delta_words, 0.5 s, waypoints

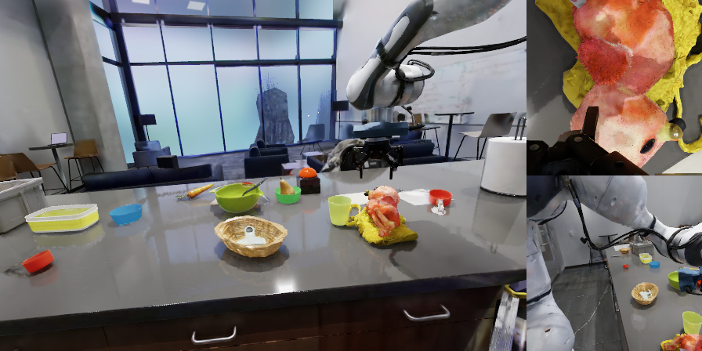R 350 226 705, 3 100 -3, -88 4 47, 78. Camera 387, -2 26 97, 100 7 0

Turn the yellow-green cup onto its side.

R left 89 down 2 away 25 tipnear 24 ccw 45 tipright 15
